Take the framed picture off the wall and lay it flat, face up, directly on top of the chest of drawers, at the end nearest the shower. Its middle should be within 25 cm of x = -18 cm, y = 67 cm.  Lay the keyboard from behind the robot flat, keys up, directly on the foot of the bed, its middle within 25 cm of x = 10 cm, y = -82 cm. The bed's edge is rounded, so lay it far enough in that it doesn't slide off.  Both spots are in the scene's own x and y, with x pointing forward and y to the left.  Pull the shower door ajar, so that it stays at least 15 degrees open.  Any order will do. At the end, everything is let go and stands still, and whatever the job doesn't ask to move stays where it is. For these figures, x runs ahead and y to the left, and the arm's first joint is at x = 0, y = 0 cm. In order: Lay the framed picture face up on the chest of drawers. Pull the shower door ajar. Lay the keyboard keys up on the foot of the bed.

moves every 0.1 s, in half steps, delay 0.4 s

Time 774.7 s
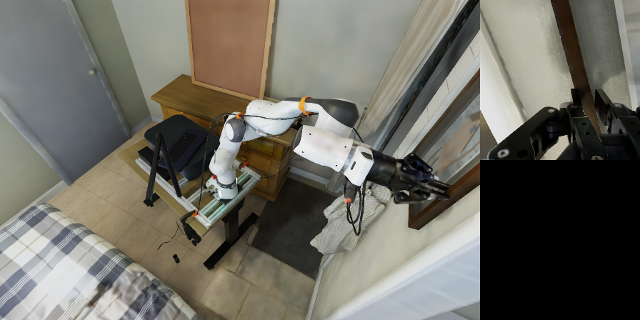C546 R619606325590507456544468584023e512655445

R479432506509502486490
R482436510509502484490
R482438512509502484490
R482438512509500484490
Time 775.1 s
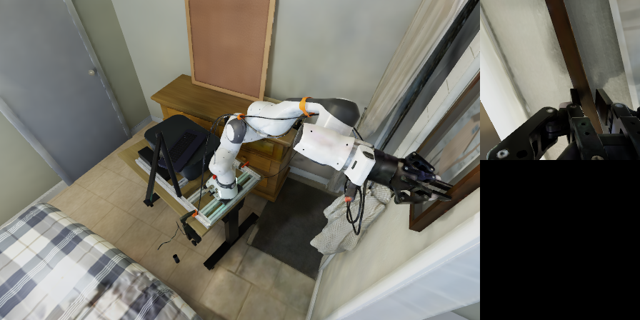C546 R618604324589509455545467583024e513656443

R482438512507500484490
R482438512507500484490
R485444515507500484490
R487454517505498487490
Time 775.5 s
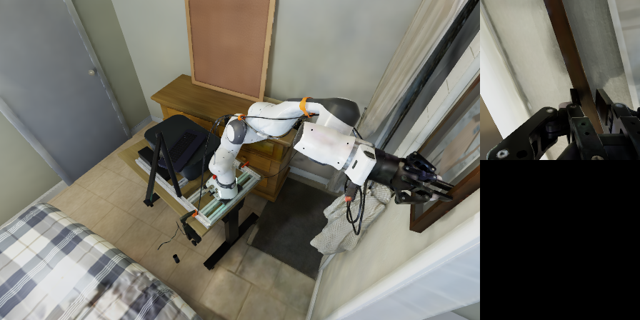C546 R618604324589509455545466583024e513657442

R493470514504498491490
R493486508503498495490
R496500503
R496506501
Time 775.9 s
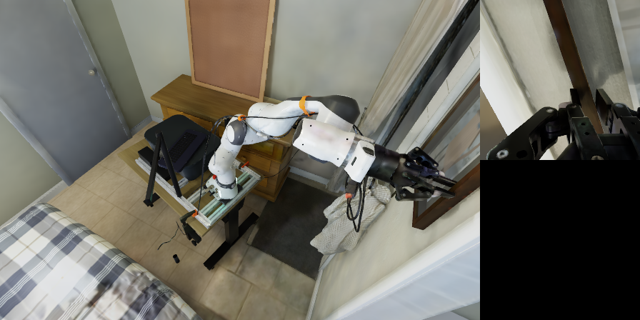C546 R617598324589506455544462581024e514657441

R498508500
R498508500
R498508500
R498506500
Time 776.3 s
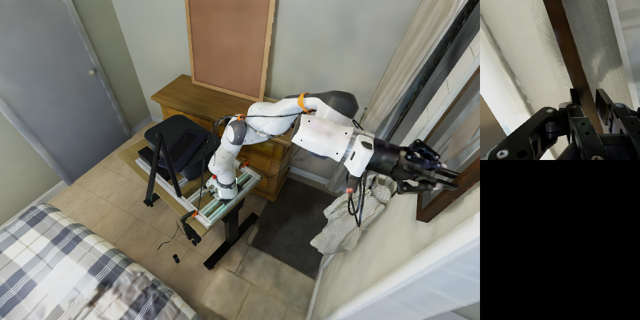C546 R616595325589504455543460581024e514657441

R498506500
R498502502
R499500504
R497498505
R497498505
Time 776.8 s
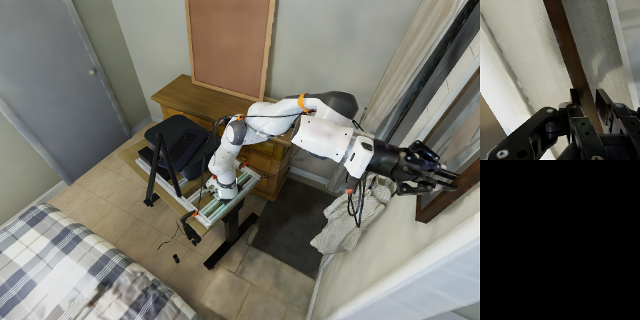C546 R616596325589505455543460581024e513657441

R499500504
R501500504
R503502504
R503502504
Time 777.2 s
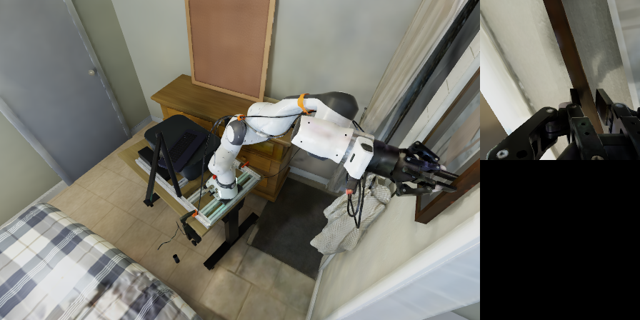C546 R616596325589505455543460581024e513657441

R503502504
hold
hold
hold
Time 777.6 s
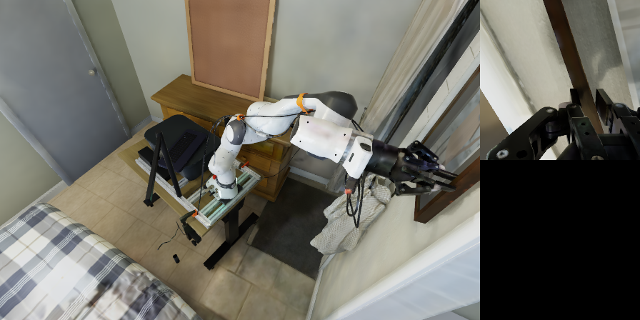C546 R616596325589505455543460581024e513657442

hold
hold
R498498498
R494498501
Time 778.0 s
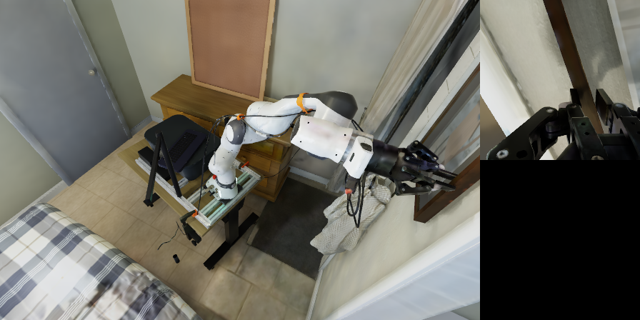C546 R616596325590505456542460581024e512656442

R487496505
R480496510498502498490
R466494515
R457494521497502496490
R453490530496500499490
R451488539
R461480557491498504490
R472472571485496507490
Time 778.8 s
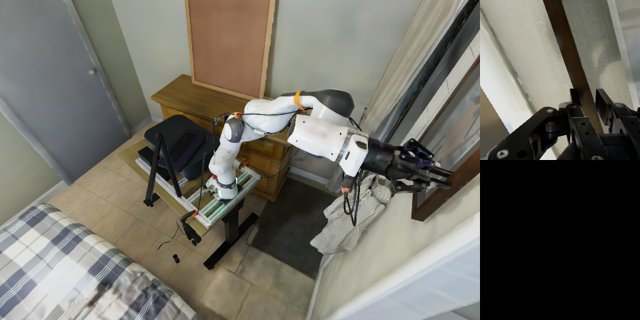C546 R613595327589503455542461582024e509654445

R490466586478494511490
R503460593474492514490
R509464582476494511490
R515462581474494512490
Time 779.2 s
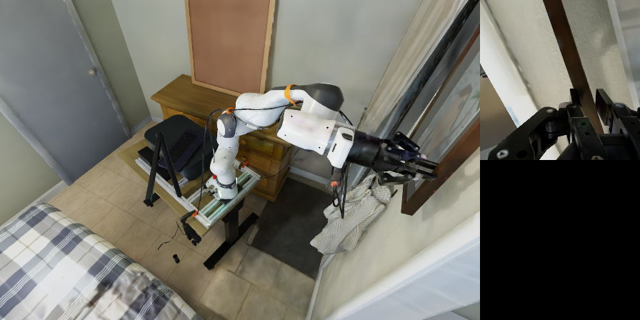C546 R606593333590503456542464583024e501650450

R518460578472494514490
R523458581470494514490
R526456584468494515490
R528456586468494515490
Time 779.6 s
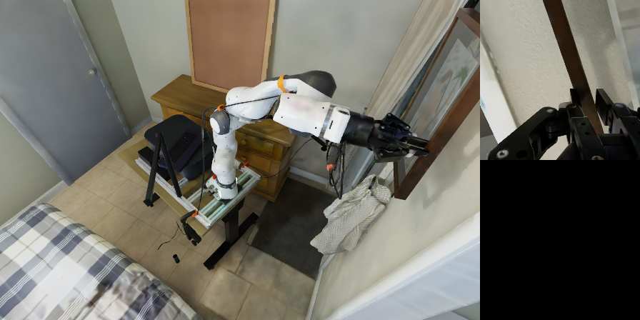C546 R607587346592503460540477589024e494647455

R528458584468496515490
R529460582468496515490
R529462582468496513490
R529464580468494513490
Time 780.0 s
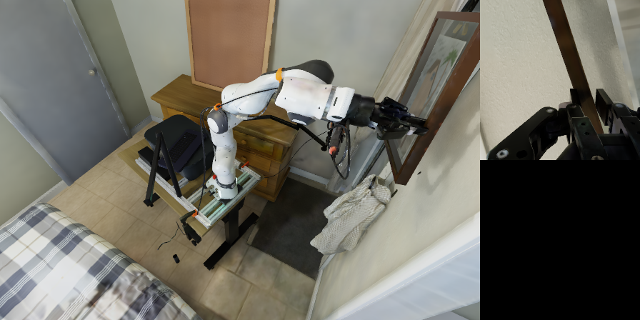C546 R611582359593505464536493593024e491646457

R529466580468496513490
R531466579466496513490
R531468577466496515490
R531470577466496513490
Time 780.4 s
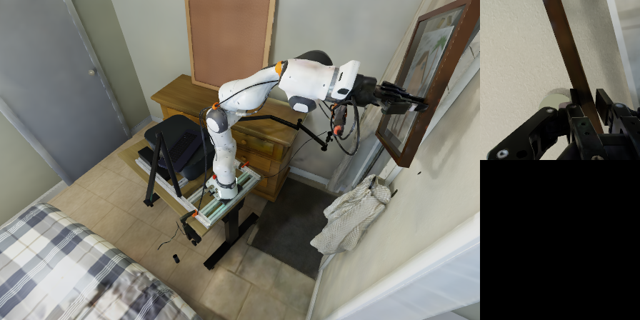C546 R615576373594506467532510594024e488645459

R531472577466496513490
R530472575466498513490
R532474575466498513490
R532476573466498513490
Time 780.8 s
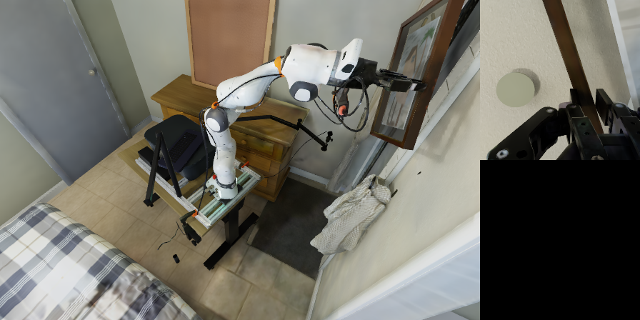C546 R618572387596507471526527593024e487645461

R531476571466498513490
R531476571464500514490
R531478569464502512490
R533478569462502512490
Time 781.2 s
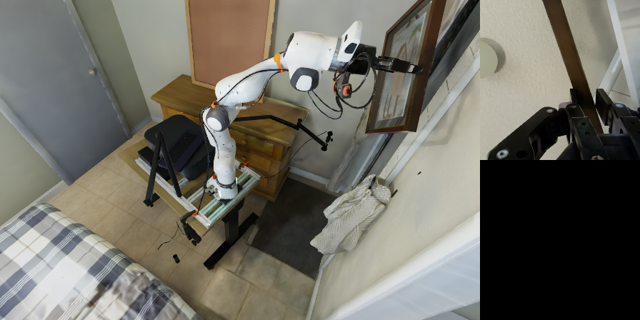C546 R621569402596508475520542589024e486645463

R527484539471504510490
R526486537471504510490
R527486539469504509490
R530486553463504510490
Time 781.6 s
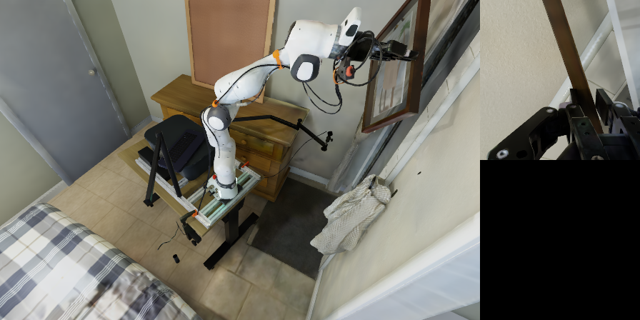C546 R624566417597509477514556581024e485644464

R527488533471504508490
R528490537471504508490
R529490539467506509490
R530490547463506510490
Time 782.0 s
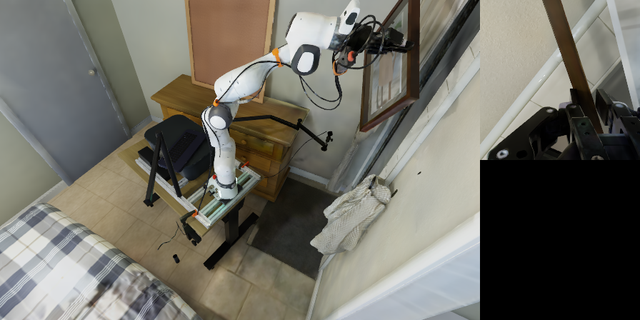C546 R626565428597510479509567574024e485644466

R532492555461506510490
R530492547465506509490
R529494533467508509490
R529494510473510506490
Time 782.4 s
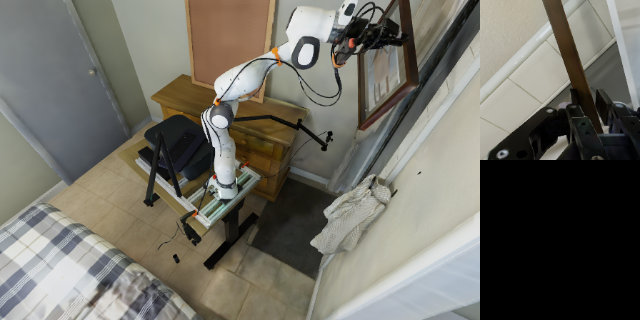C546 R628564440597511480505576565024e485644467

R528492496477510505490
R528492488478510505490
R527492484480510504490
R529492482480510502490
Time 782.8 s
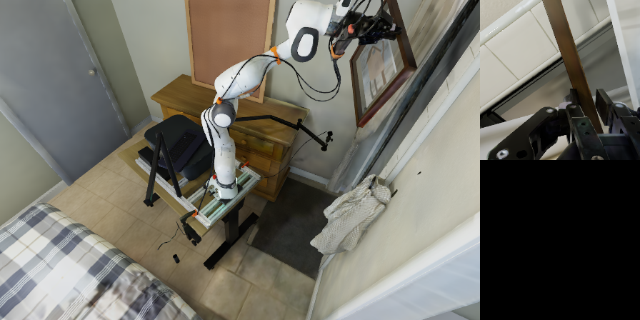C546 R629565453597512481500583555024e485644469

R530492479480510502490
R531492473482512502490
R531494471482512502490
R531494473484512501490
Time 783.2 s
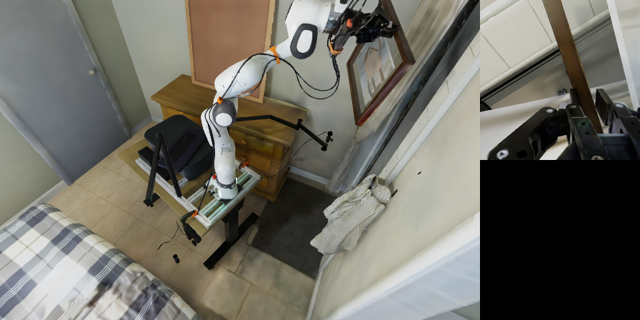C546 R629565458597513481499586551024e485644470

R531494471484510501490
R532494467486510503490
R531494461488512502490
R530492459488512501490
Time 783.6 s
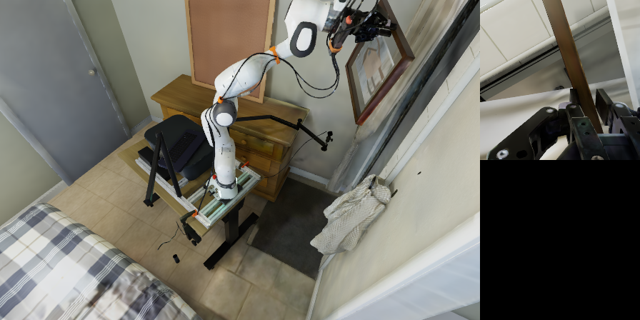C546 R629565460597512480498588547024e485644470

R532490457488512501490
R532490457490512500490
R530488459492510500490
R524484466493508497490
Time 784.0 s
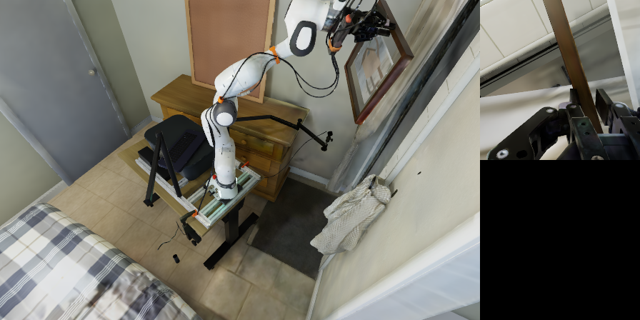C546 R629565462597513480498589546024e486644470

R512480477495504497490
R500478490
R492478500
R489486504
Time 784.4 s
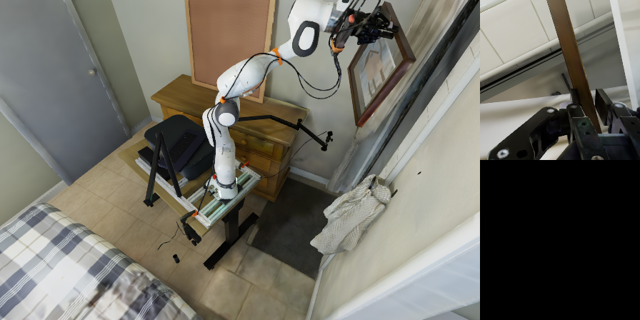C546 R633567457596514476498590543023e489644470

R491496506
R495504505
R499510506
R499510506
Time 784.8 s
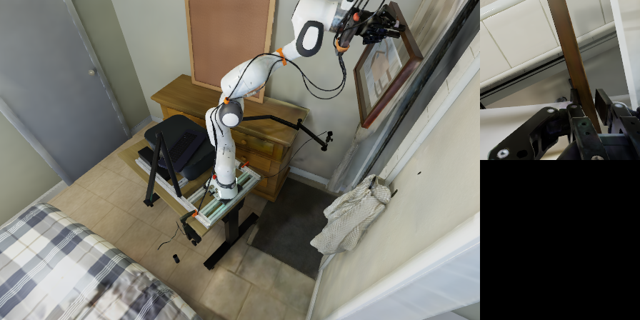C546 R633563455596512474500591541023e492645470

R499508506
R499508506
R499508504
R498506502
